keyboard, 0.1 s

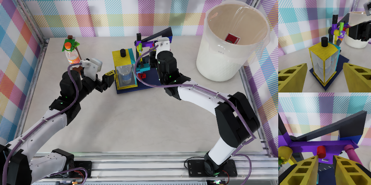R 71 698 622, -15 20 97, 99 0 15, 25. L -145 690 511, 54 18 82, 84 -1 -54, 62. Camera 948, -1 87 50, 100 1 0

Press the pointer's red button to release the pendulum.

R> d1 r3 s14
